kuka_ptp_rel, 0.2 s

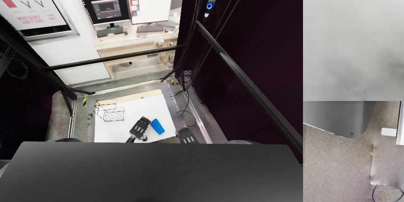R joints 72 -87 -116 -78 -130 14 122, 251 -233 110, 15 78 -61, 72 -51 -47, 80, tips -30 89 164, -5 173 196, -11 197 172, -9 216 144. L joints 73 104 147 19 137 -39 28, 357 80 33, -3 -82 -57, -88 -25 40, 108, tips -30 -94 162, 33 -207 205, 28 -233 180, 26 -251 149. Torso joints 36. Base. Camera 115 0 1047, 51 1 -86, 1 -100 -1

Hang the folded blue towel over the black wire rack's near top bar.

R: GRIP(79.9)
L: PTP_REL {A1 -1.51, A2 1.54, A3 1.15, A4 -2.81, A5 -0.97, A6 -0.67, A7 -0.72}
L: GRIP(107.7)
